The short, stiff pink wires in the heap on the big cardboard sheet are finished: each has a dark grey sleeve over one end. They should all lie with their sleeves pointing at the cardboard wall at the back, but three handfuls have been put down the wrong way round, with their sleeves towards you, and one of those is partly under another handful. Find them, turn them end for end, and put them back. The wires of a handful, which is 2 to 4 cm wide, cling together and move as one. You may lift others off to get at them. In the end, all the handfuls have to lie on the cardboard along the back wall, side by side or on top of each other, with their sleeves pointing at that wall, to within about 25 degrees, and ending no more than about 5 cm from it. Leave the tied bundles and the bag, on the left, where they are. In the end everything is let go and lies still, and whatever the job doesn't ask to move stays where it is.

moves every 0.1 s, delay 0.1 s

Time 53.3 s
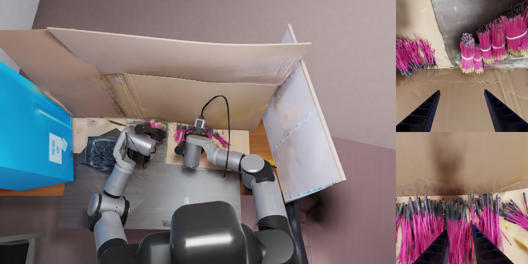C572 R497813347511583555598500481033e543725284 L444789345506591540401501514070e414740256

R497471499
R497470497
R502481498500496499507
R507494498498493498507
R517500494496486496500
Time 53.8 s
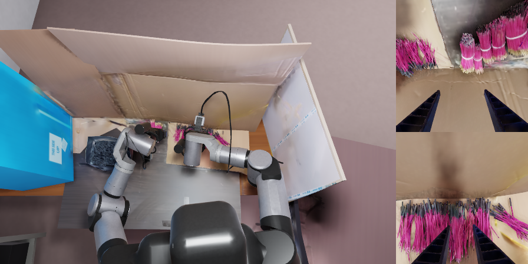C572 R498802346510583555599498484037e549720287 L444789345506591540401501514070e414740256

R523500492495480495500
R530503491495475495500
R532505490495472495500
R536508489494470495500
R533509490494469496500
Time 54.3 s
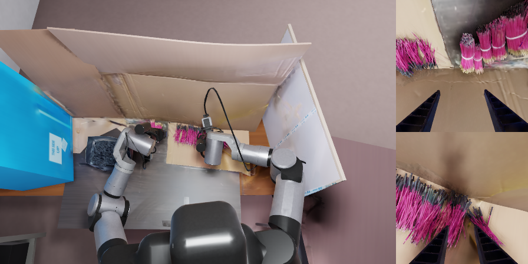C572 R511803343495587549596490528039e567715287 L444789345506591540401501514070e414740256

R532512493493472498500
R529515493491474500500
R524512498494481501500
R518509501496488501500
R508505500498495501500
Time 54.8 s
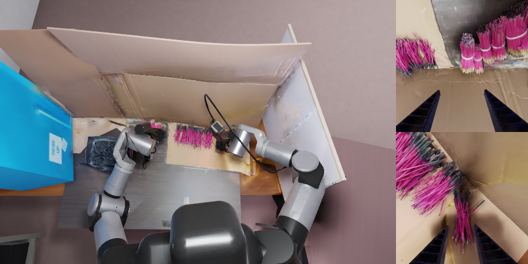C572 R524809339477592531572494569039e581709283 L444789345506591540401501514070e414740256

R505502502
hold
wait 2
R500502500
R499504500
R499504500
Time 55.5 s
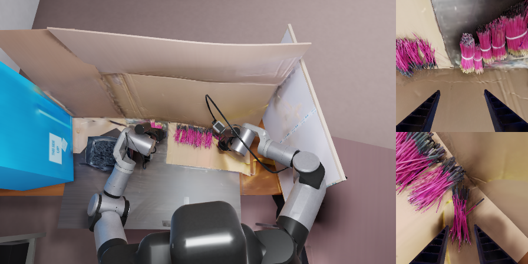C572 R525810340476592530571495570039e582710283 L444789345506591540401501514070e414740256

R498503500500501499500
R498504501
R498503500
R500503501
R500504500
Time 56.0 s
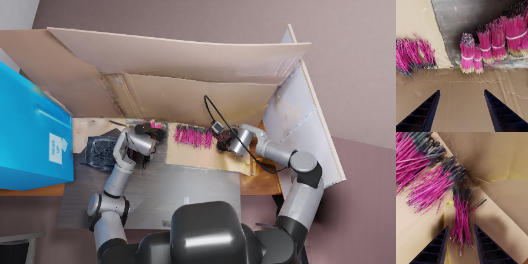C572 R525812340477592530572495570039e580711283 L444789345506591540401501514070e414740256

R500505500
R500505500
R500505500
R500505500
R500505501
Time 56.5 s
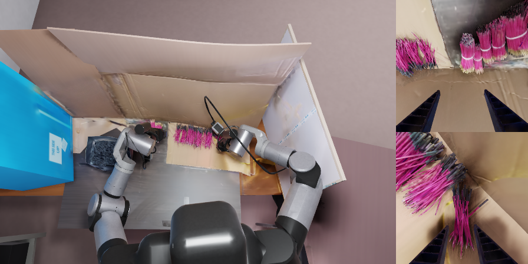C572 R525814340477592530572495570039e580712283 L444789345506591540401501514070e414740256

R500505500
R500505500
R500505500
R500505500
R500505500
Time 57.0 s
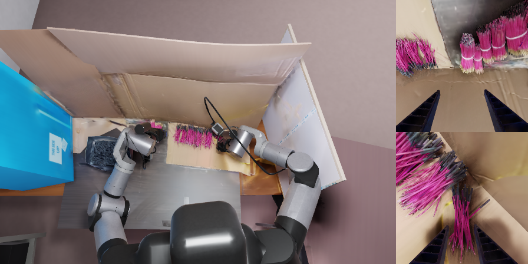C572 R525816340477592530572495570039e579713283 L444789345506591540401501514070e414740256

R500505500
R500505500
R500505500
R500505500
R500500500
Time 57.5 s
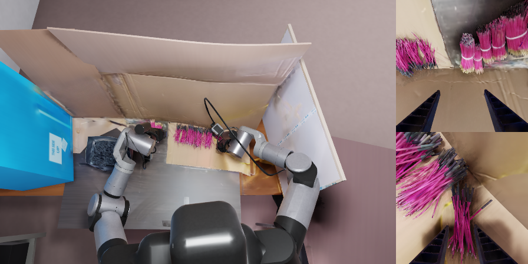C572 R524818340477592531572495570039e578715283 L444789345506591540401501514070e414740256

R500500500
hold
hold
R500500500500500500495
R500500500500500500495
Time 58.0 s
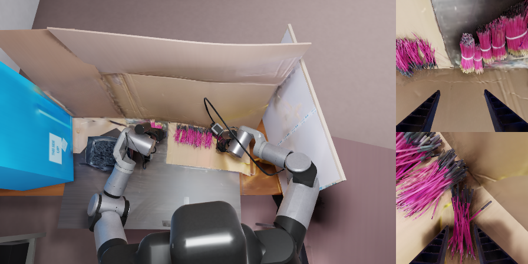C572 R525818340477592531571495570038e578715283 L444789345506591540401501514070e414740256

R500500500500500500492
R500500500500500500492
R500500500500500500492
R500500500500500500492
R500500500500500500492
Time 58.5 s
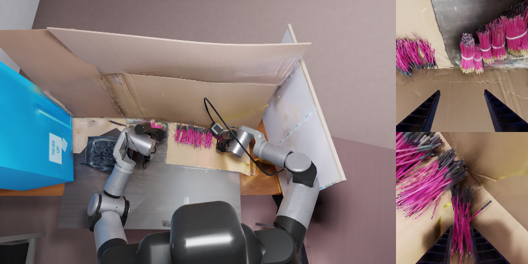C572 R525818340477592531571495570025e578715283 L444789345506591540401501514070e414740256

R500500500500500500492
R500500500500500500492
R500500500500500500492
R500500500500500500495
R499496498501501499495
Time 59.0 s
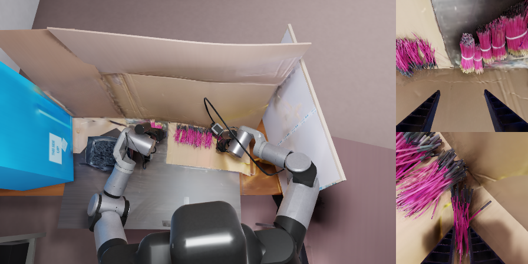C572 R525818340477592531571495570019e578714283 L444789345506591540401501514070e414740256

R499493497503501497507
R496489496504508496500
R494488494503516496500
R487491494503526500500
R484494496504534504500
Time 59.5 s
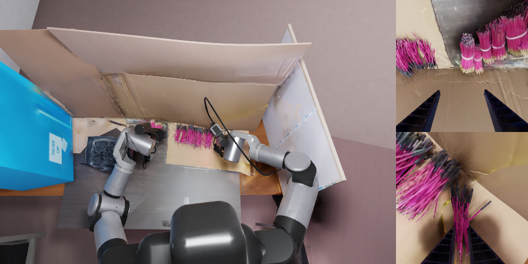C572 R524815338489592538584488553019e576715284 L444789345506591540401501514070e414740256

R485498497503537507500
R486499500503538509500
R489500503502532508500
R491502503501525507500
R495505503500514504500
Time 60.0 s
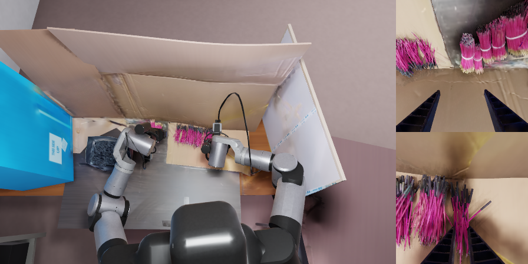C572 R517814338505590544599500488019e567722284 L444789345506591540401501514070e414740256

R497508502500505501500
R500508501
R500507501
R501504501
hold
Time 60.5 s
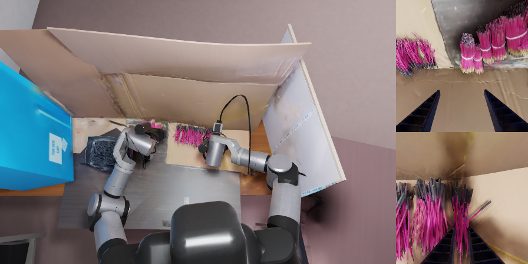C572 R517817338507590543599500484019e565724283 L444789345506591540401501514070e414740256

hold
hold
R502500500500499500514
R505500499500500500511
R505494499501500500507
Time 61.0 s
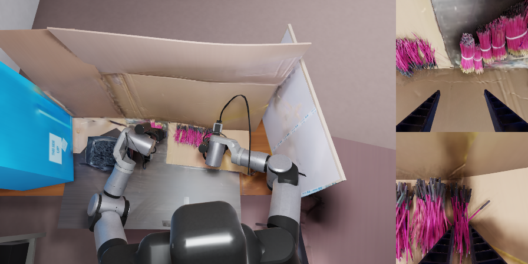C572 R517817338506590543599501484027e565724283 L444789345506591540401501514070e414740256

R502489499
R500480498
R499474497501500500500
R499471494503500500540
R500472490503500500540
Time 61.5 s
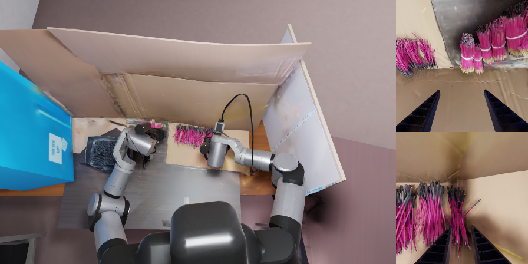C572 R519808336507589545599500484042e569720284 L444789345506591540401501514070e414740256

R500470488502500500527
R500468488502500500509
R500468488502499500500
R500470488502499500500
R499477492
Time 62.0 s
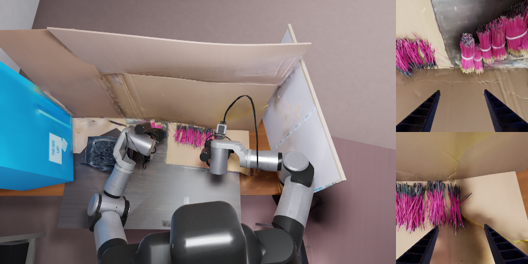C572 R520795331508587548599499484070e574715284 L444789345506591540401501514070e414740256

R499484494
R500491497
R500496499
hold
hold
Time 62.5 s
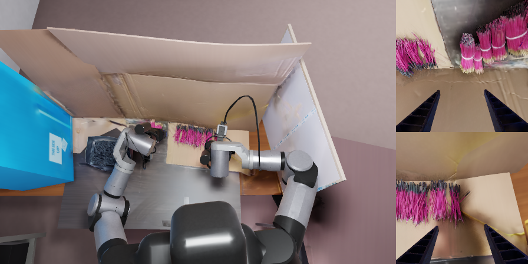C572 R520790329508587549599500484070e576712285 L444789345506591540401501514070e414740256

hold
hold
hold
hold
hold
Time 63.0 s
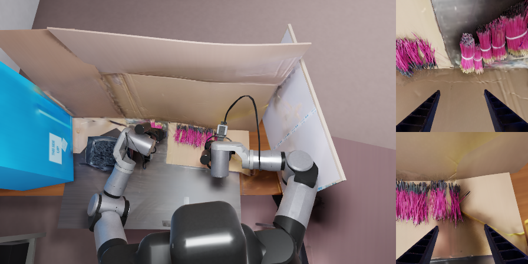C572 R520790329508587549599500484070e576712285 L444789345506591540401501514070e414740256

hold
hold
hold
hold
hold
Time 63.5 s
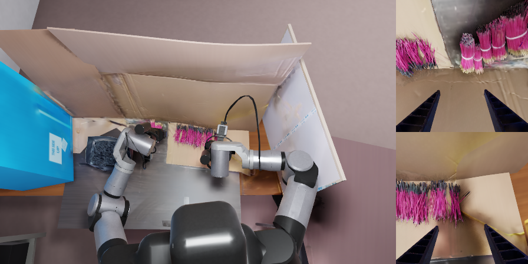C572 R520790329508587549599500484070e576712285 L444789345506591540401501514070e414740256

done
